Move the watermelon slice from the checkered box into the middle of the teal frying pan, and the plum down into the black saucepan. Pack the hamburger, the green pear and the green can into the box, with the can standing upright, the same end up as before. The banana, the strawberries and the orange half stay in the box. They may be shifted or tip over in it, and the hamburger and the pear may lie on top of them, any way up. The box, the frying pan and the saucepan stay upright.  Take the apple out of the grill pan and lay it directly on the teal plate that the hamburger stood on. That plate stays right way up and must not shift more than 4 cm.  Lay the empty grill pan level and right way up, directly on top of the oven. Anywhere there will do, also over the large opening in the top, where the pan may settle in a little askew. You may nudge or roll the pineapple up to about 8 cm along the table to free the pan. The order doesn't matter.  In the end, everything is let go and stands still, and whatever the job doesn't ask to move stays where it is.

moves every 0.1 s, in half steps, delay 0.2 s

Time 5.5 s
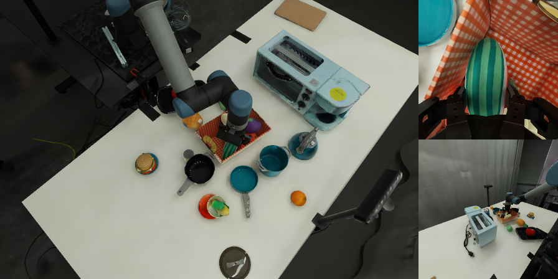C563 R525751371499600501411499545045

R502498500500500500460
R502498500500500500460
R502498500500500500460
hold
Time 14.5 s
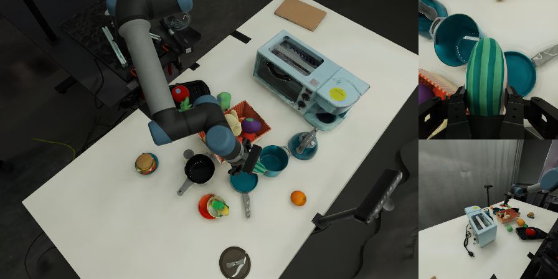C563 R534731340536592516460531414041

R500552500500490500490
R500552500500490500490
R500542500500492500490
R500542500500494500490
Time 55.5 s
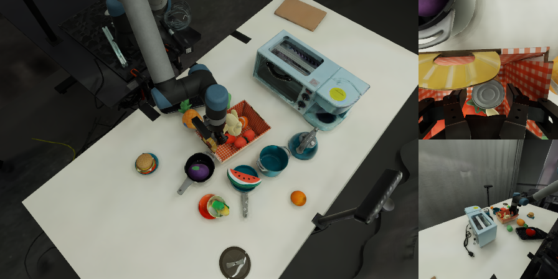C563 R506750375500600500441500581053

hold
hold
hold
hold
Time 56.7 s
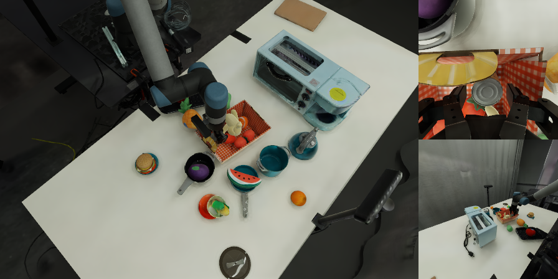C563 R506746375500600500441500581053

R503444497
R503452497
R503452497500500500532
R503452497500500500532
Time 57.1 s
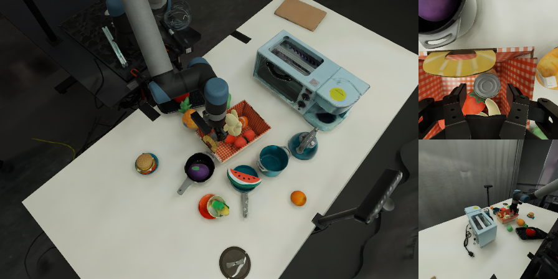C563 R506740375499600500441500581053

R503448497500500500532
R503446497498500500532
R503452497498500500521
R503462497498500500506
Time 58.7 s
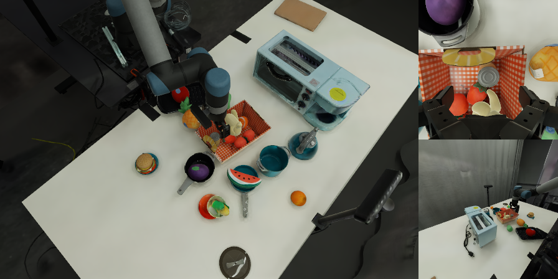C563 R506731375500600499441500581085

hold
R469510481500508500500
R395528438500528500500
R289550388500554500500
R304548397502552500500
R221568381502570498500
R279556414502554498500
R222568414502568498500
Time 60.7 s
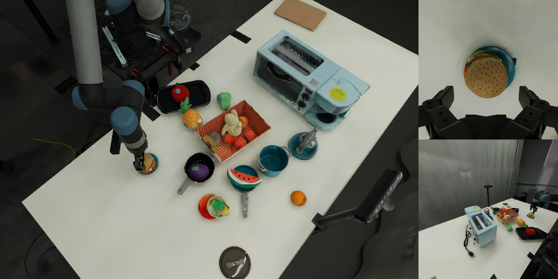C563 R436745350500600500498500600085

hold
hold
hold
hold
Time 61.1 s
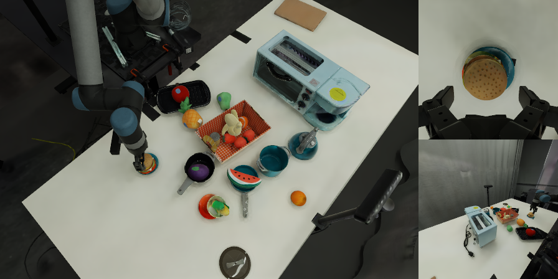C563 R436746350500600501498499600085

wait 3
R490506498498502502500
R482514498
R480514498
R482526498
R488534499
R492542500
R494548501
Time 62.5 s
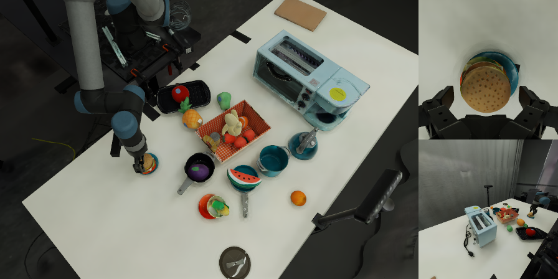C563 R435753350500600499498501600085

R496522501
R496516501
R496510501500500500460
R496508501500500500460
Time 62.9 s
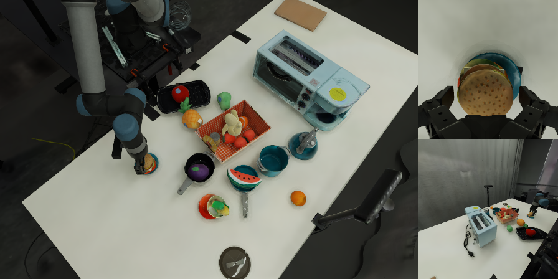C563 R434756350500600499498501600085

R496506501500500500460
R496504501
R496504501502500500460
R497498503502500500460
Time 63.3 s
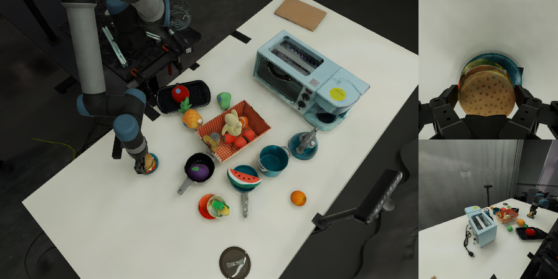C563 R434757350500600499498501600065

R497498505502500500460
R497498503502500500460
R499498504
R499500504
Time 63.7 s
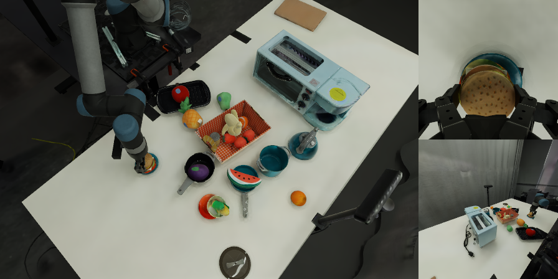C563 R434757350500600499498501600065

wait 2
R499486504
R499474504
R499464504
R500454502
R498448500
R498444498
R498444498
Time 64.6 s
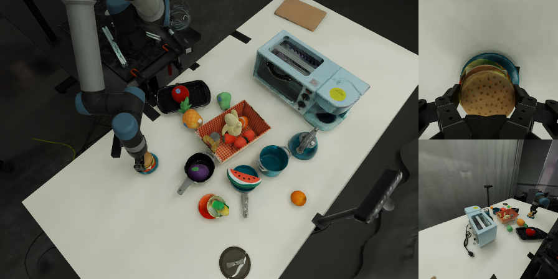C563 R434753351500600500498500600065

R499442496
R499442496
R499440496
R499440496
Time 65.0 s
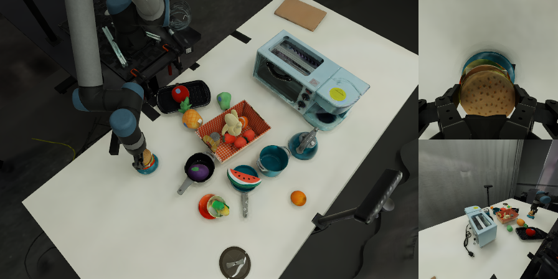C563 R434748351500600501498499600065

R499440494
R499440494
R499440494
R499440496
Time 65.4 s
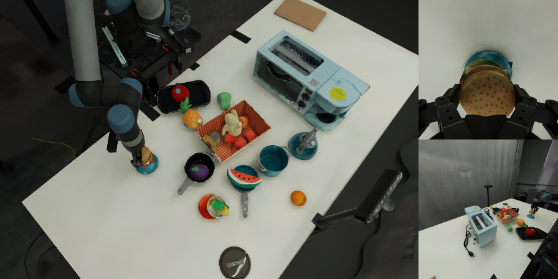C563 R434742351500600501498499600065

R499440496
R499440496
R499438496
R499438496
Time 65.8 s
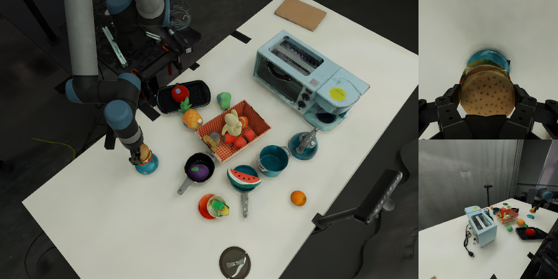C563 R434736351500600501498499600065

R499438496
R499440496
R499452496
R499464496
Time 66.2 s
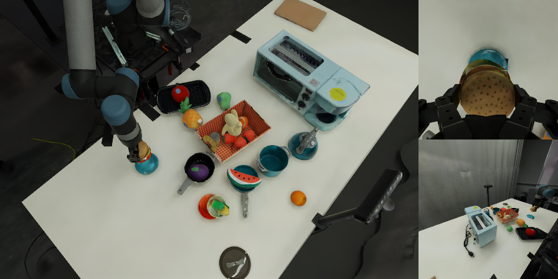C563 R434729351500600501498499600065

R499474496
R499482496
R499488496
R501492496
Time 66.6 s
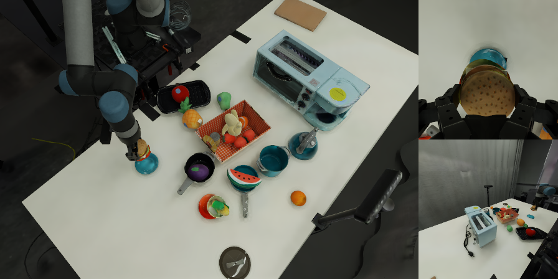C563 R434727351500600500498500600065

hold
hold
hold
R500504500
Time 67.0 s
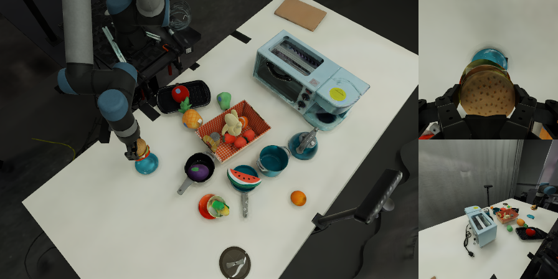C563 R434725350500600500498500600065

R500504500
R500504500
R500504502
R500504502
R500504502
R502504502
R518504502
R566502498
R638500498
R723498502
R807496521
R759496522
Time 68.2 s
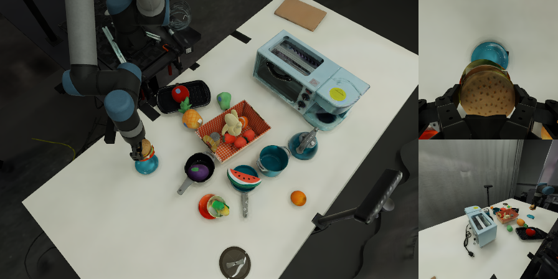C563 R444725350500600500498500600065

R806496551
R728496544
R776496575
R711496563
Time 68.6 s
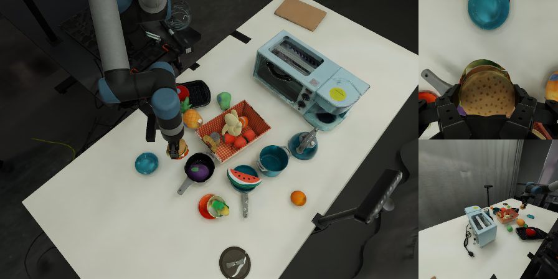C563 R479725353500600500498500600065

R760498600
R697498582
R735498615
R746498638
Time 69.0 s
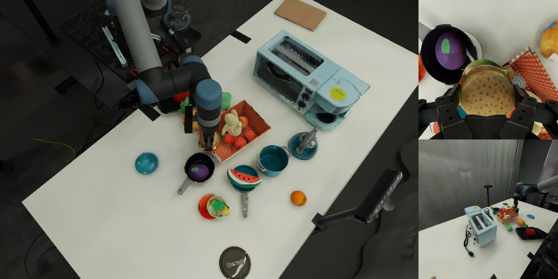C563 R507725362500600500498500600065

R698498615
R687498619
R642500599
R599500571
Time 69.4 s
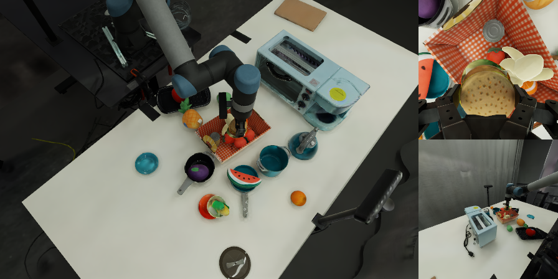C563 R533725376500600500498500600065

R561500546
R534500524
R516498512
R507498506
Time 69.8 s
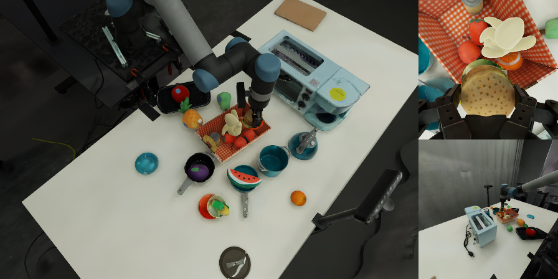C563 R544725385500600500498500600065

hold
hold
hold
hold
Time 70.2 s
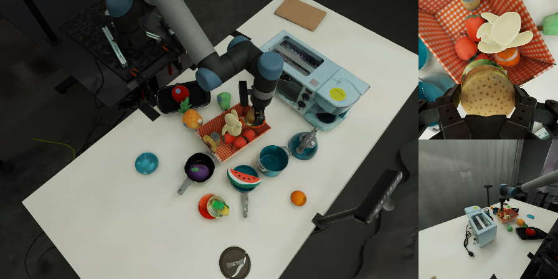C563 R546725386500600500498500600065

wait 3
R498512498
R498524498
R500536498
R500546500
R500550500
R498552502
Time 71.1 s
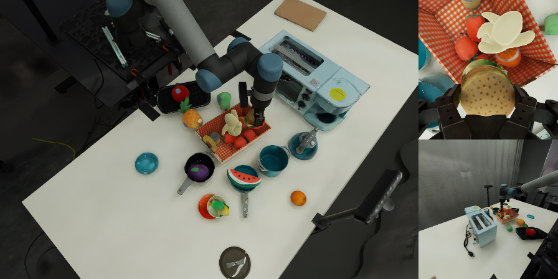C563 R546727385500600500498500600065

R498554502
R498554502
R498544502
R500544502
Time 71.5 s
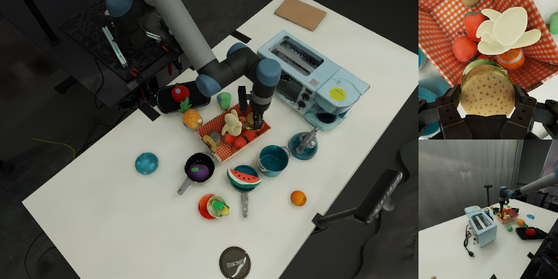C563 R546733385500600500498500600065

R500544502
R500548502
R500552502
R500548502
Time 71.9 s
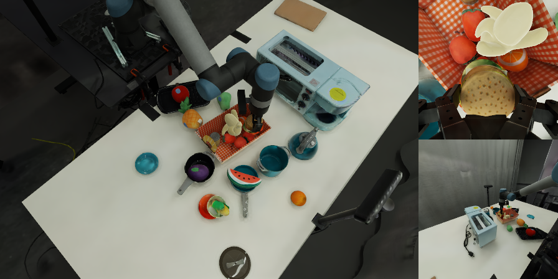C563 R546738385500600500498500600065

R500540502
R500532502
R498522502
R498516502
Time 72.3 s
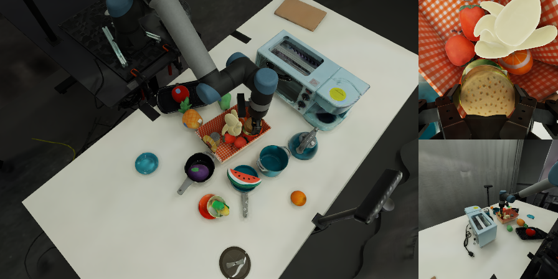C563 R546743385500600500498500600065

R498510502502500498517
R500508502502500498517
R499506504502500498517
R499506504502500500517
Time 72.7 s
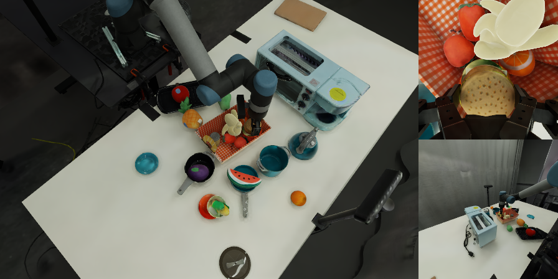C563 R545744385500600500498500600065

R500504502500500500516
hold
hold
hold
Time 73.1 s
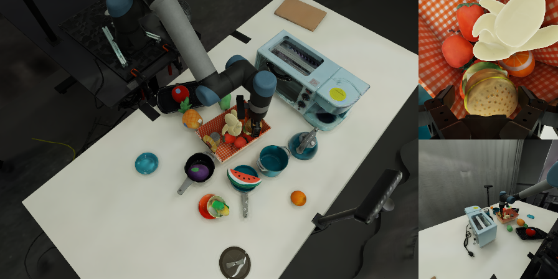C563 R545745385500600500498500600082

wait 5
R500486500
R500474500
R500462500
R502452500
R502446498
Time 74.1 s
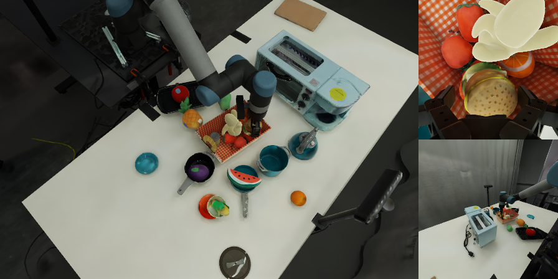C563 R545744385500600501498499600081

R502444498
R503442497
R503440497
R503438497
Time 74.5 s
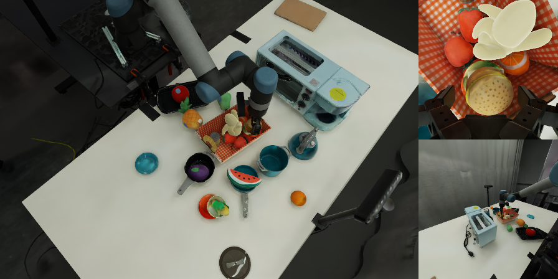C563 R545739386500600501498499600081

R503438497
R503436497
R503448497
R503460497
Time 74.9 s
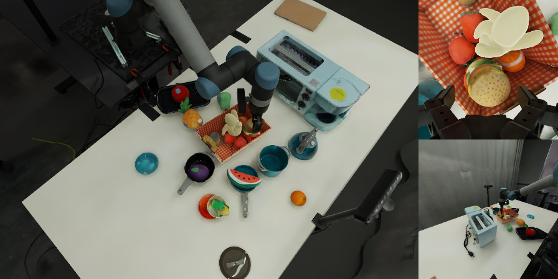C563 R545733385500600501498499600081

R503472497
R503480497
R502486498
R502492498
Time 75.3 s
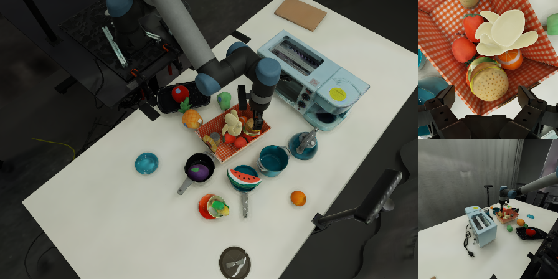C563 R545729385500600500498500600081

hold
hold
hold
hold
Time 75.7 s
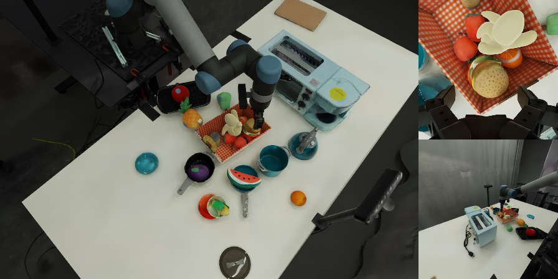C563 R545728385500600500498500600081

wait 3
R498504502
R498504502
R498504502
R497504503502498500500
R495502511502490502500
R495502523501480504500
R492500537501466506500
R487496550503452507500
R483492566502440509500
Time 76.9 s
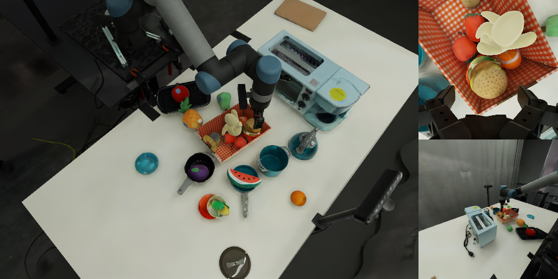C563 R545729387499600501493499600081

R479490577504428511500
R474490589504418511500
R471488596505408513500
R465488603507402514500
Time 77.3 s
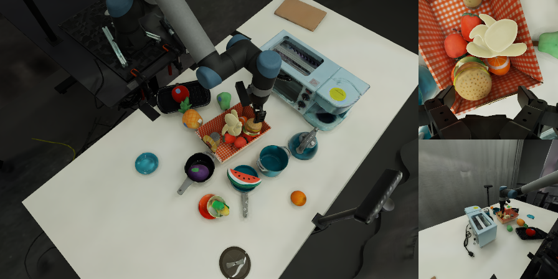C563 R543729395495600501468497595081

R460488606509398514500
R457488609511396515500
R454488609511394515500
R452490606513396515500
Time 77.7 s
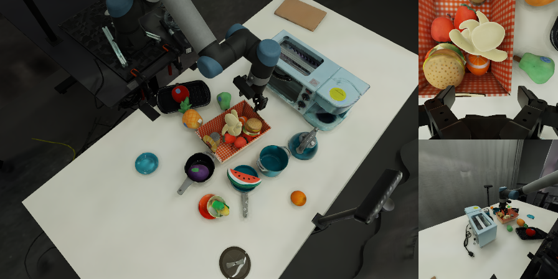C563 R539729407489599501433491574081

R451490602513400515500
R453490594513404513500
R454490586513412513500
R458490577514420511500
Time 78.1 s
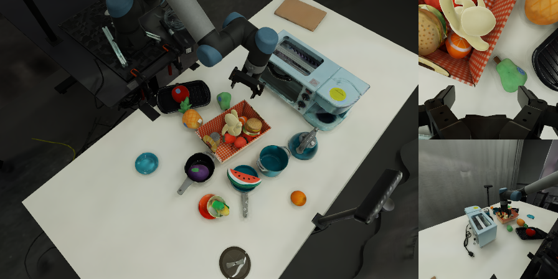C563 R533728420482598501409483538081

R463492566512432511500
R468492552510446508500
R477492538507460506500
R485492523503474503500
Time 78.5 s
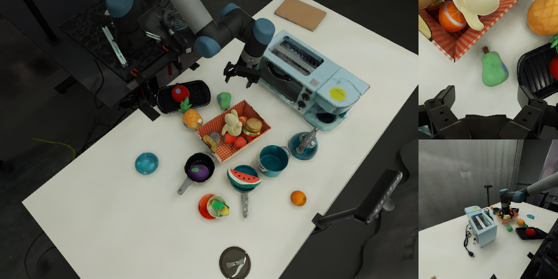C563 R528728429477597500403477507081

R491494512502486502500
R495494505500492500500
R498494502
R500494500
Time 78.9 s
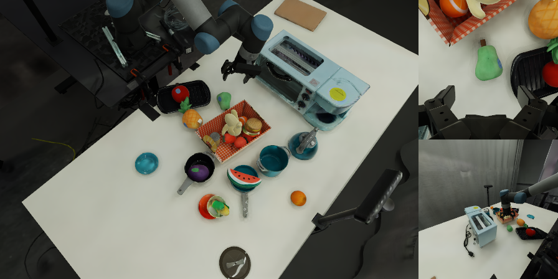C563 R526728432476597500403476496081

R500494500
R500496500
hold
hold
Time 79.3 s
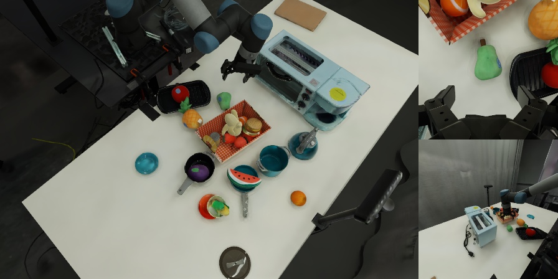C563 R526727432476597499403476495081

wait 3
R494538501498492508500
R476606505498476518500
R465638509497468524500
R468624507499472522500
R476590507500480516500
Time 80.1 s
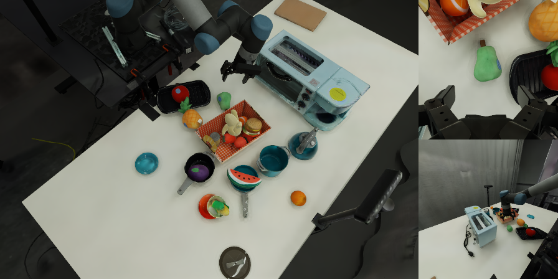C563 R525733432473596497404473491081

R485554505500488510500
R491530504501494506500
R495518503
R495512503
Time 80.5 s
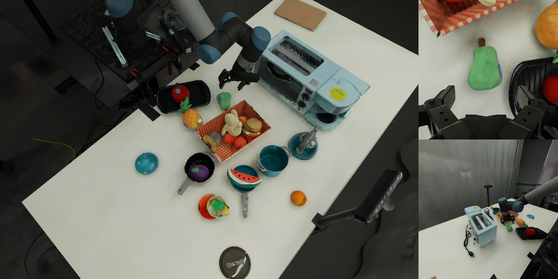C563 R522743433467594493407466483081

R498508502
R498506502
hold
hold
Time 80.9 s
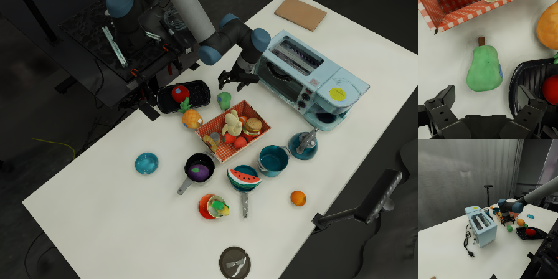C563 R522744433466594494408466482081

hold
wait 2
R496508499502500492500
R492520498503500486500
R488530497502498480500
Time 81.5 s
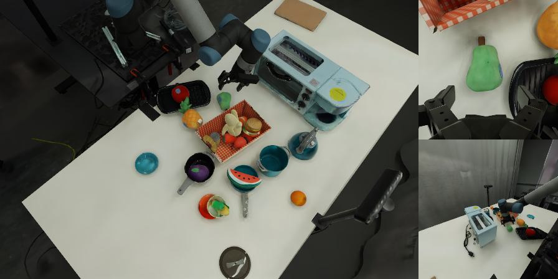C563 R522745433466594494408466482081

R487534495503498478500
R489526495502498482500
R489528495501500486500
R491530496502500492500
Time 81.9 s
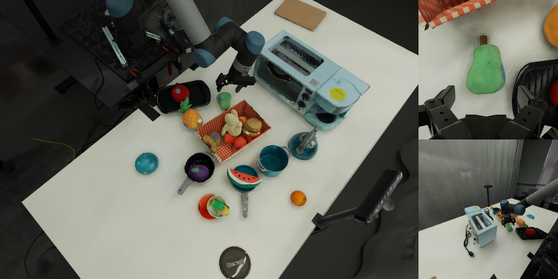C563 R520749433473596495406473481081

R491534496
R489540495
R489546495
R489544495
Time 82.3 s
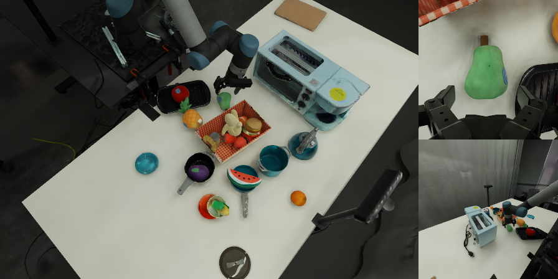C563 R519753433476597495405476481081

R490538498
R492530498
R494520499
R496512499
